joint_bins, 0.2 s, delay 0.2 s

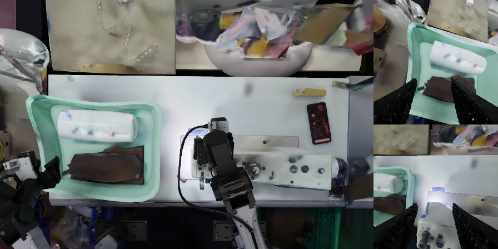R joints 21 107 118 -78 -1 19, 392 -86 262, 37 16 -92, 6 -99 -15, 67. L joints 41 86 81 -57 22 22, 311 425 223, 57 0 -82, 18 -97 13, 65. Camera 462 -12 1098, -3 -1 -100, 1 -100 1

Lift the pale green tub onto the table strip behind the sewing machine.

139 127 123 133 133 139 180 131 131 129 130 131 129 177
